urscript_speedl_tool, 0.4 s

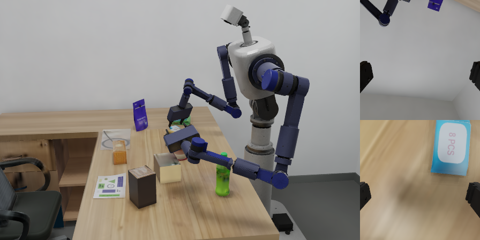R -28 835 2217, -26 88 39, 81 -1 58, 81. L -20 639 1639, -27 -10 96, -92 31 -23, 81. Camera 913, 0 34 94, 100 0 0

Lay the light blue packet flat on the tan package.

speedl(in_tool([0.071, 0.090, 0.074, -0.06, 0.05, 0.20]), a=5) # right
rq_move(0) # right
speedl(in_tool([0.000, 0.000, 0.000, 0.00, 0.00, 0.00]), a=5) # left
rq_move(1) # left
